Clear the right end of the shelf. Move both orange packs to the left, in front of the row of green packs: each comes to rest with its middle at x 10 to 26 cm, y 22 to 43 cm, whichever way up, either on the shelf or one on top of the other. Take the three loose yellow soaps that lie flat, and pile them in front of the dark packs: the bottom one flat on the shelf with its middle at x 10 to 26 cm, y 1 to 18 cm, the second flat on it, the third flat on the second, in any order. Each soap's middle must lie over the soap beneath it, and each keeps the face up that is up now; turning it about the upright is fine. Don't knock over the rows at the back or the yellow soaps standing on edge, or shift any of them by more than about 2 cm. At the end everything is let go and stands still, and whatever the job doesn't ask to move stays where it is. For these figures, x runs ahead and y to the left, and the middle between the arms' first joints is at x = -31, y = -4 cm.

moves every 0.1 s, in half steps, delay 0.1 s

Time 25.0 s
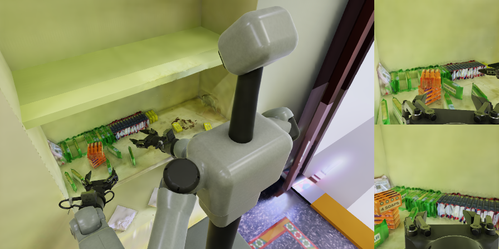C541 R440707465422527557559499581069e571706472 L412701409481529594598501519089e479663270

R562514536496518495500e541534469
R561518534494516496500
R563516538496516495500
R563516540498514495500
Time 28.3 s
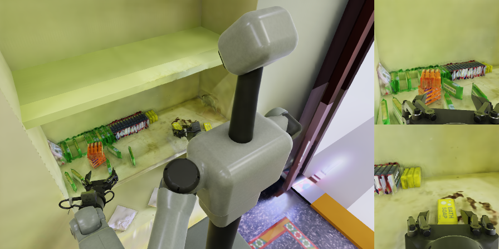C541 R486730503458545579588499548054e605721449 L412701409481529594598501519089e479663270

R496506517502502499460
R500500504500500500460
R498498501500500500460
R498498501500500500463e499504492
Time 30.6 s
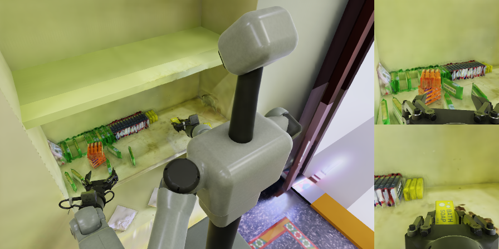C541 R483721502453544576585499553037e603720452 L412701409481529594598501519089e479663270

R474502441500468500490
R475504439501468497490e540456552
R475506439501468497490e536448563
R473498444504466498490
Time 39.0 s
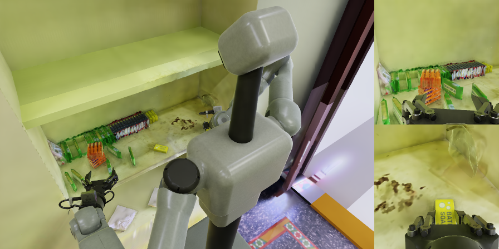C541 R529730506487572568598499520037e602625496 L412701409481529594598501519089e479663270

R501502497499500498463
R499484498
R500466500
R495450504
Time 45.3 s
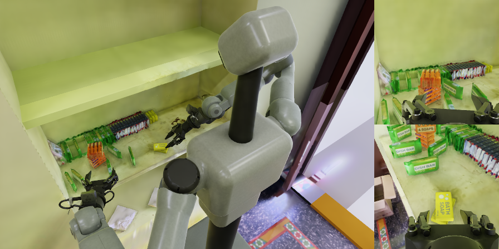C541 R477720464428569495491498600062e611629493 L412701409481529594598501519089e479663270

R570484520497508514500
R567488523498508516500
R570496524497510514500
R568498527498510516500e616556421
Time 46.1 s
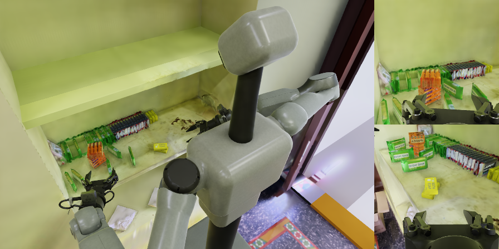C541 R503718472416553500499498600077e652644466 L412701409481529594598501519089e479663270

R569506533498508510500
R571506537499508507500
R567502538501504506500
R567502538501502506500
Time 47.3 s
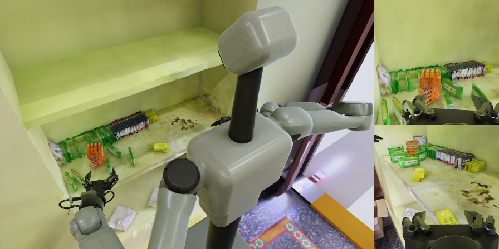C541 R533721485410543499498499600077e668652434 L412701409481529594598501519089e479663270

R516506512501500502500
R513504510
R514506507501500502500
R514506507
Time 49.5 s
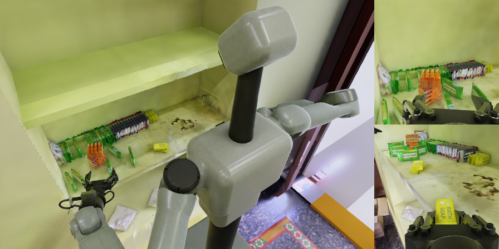C541 R527731487409542497496499600037e663649450 L412701409481529594598501519089e479663270

R499498503500500500463
R492480497
R486460493
R480444489
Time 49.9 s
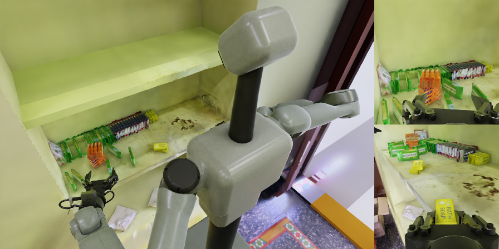C541 R526728486410543496496500600037e663649449 L412701409481529594598501519089e479663270

R480444489
R486464493
R495484498
hold
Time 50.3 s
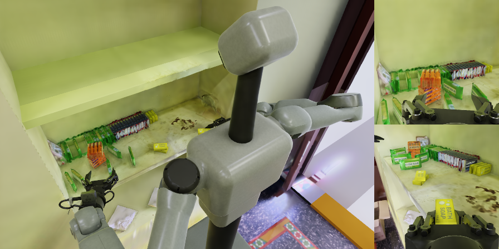C541 R523722485409542497496499600037e664650447 L412701409481529594598501519089e479663270

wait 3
R482496493
R463494486500498500490
R444492472500494500490
R436492469502494499490
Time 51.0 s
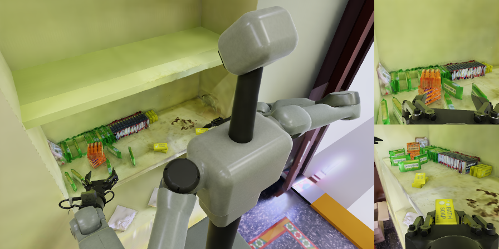C541 R517720484409542497496499600037e662649452 L412701409481529594598501519089e479663270

R434492464501492497490
R434490464499492498490
R435490465500492500490
R434494464500492500490
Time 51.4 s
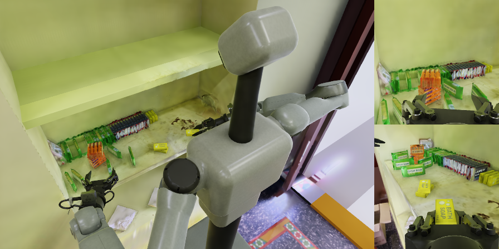C541 R504718478410543494493499600037e654645465 L412701409481529594598501519089e479663270

R433494462500494500490
R435496461499494498490
R435494461499494498490
R434494464
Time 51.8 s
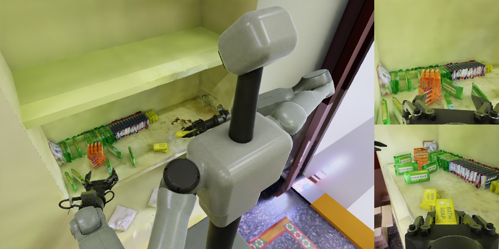C541 R491717473410543493492499600037e641641478 L412701409481529594598501519089e479663270

R433496462e431500552
R433496462e429506548
R434500464
R437504466
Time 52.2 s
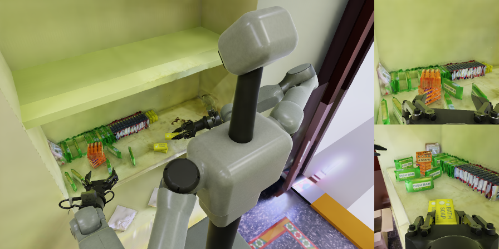C541 R478715468410543492491499600037e628640487 L412701409481529594598501519089e479663270

R459504476
R468512481501498502490
R471518489
R472522486
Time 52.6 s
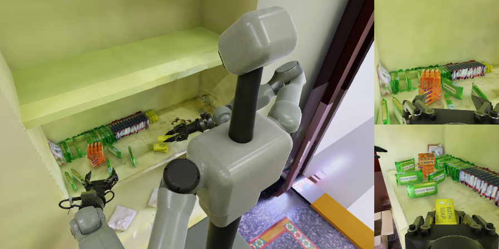C541 R471717464410542492490499600037e618641493 L412701409481529594598501519089e479663270

R480514489
R489516494
R494516496
R496518500
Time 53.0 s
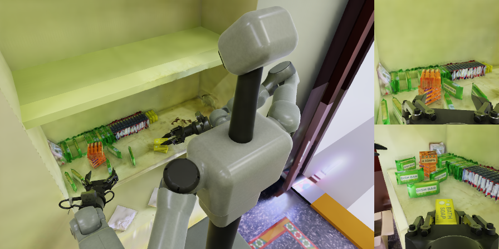C541 R468720463410542492490499599037e613642495 L412701409481529594598501519089e479663270

R497518499
R497520499
R497520497
R497514499
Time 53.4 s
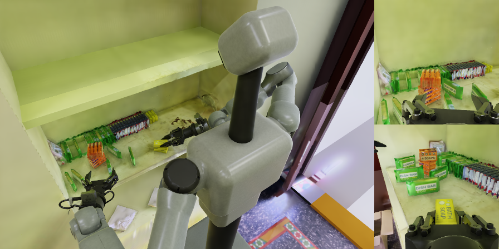C541 R467722463410542492490499599037e612643495 L412701409481529594598501519089e479663270

R500508500500502500527
R500504500500502500527
R501504497500500500524
R500504496500500500508
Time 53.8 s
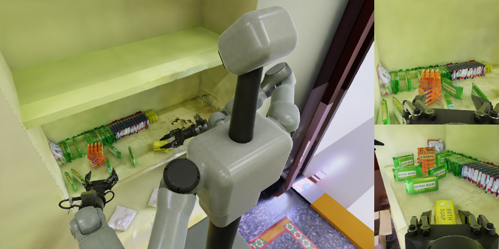C541 R467723463410542492491498600062e611644496 L412701409481529594598501519089e479663270

R501504497
hold
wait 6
R502478499
R504456500
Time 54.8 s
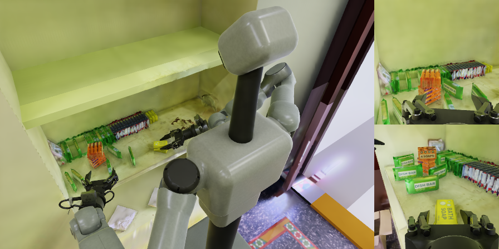C541 R468723462410543492491499600062e612643495 L412701409481529594598501519089e479663270

R508434503499502503500
R511428504500506504500
R517446499502510504527
R522464495501514506527
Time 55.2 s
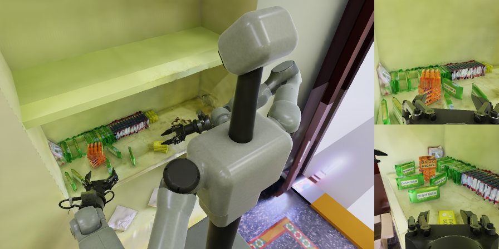C541 R470711462409541496495499600070e617641493 L412701409481529594598501519089e479663270

R530486489499518507519
R534502487499520507506
R530510485498518505500
R523510488498512501500
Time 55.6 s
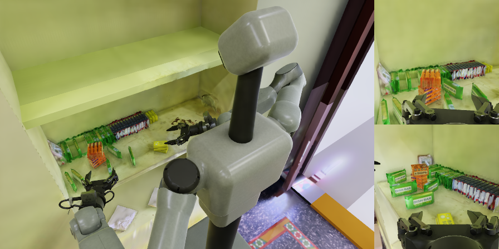C541 R475709461407536509509498600088e621643492 L412701409481529594598501519089e479663270

R518506490498508501500
R515502494499508503500
R516504493499510503500
R516502493499508503500
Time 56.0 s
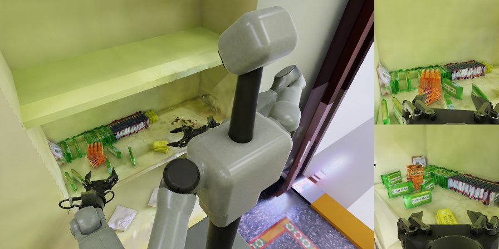C541 R478710460407534516516498599088e621646492 L412701409481529594598501519089e479663270

R515502489499508503500e504520498
R513502494501508502500
R508504494
R501502497
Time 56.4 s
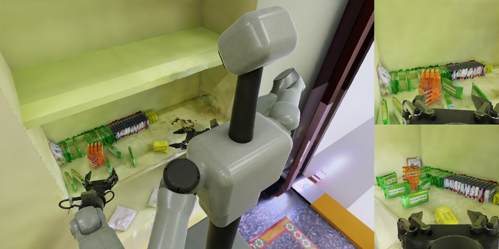C541 R481710459408533520520499598088e621649492 L412701409481529594598501519089e479663270

hold
hold
hold
hold
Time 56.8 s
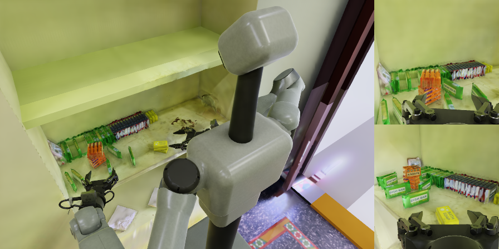C541 R481710459408533520520499598088e621649492 L412701409481529594598501519089e479663270

hold
hold
hold
hold
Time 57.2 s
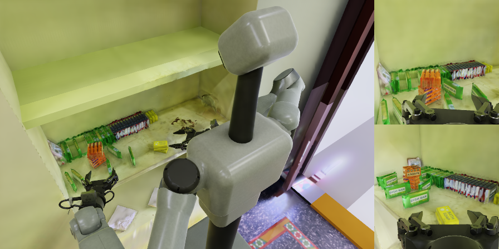C541 R481710459408533520520499598088e621649492 L412701409481529594598501519089e479663270

hold
hold
hold
hold
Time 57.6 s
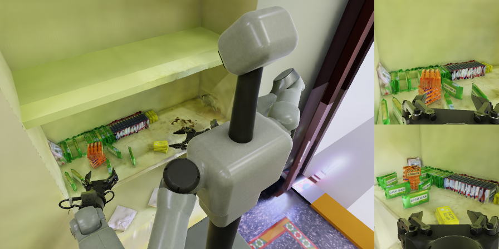C541 R481710459408533520520499598088e621649492 L412701409481529594598501519089e479663270

done
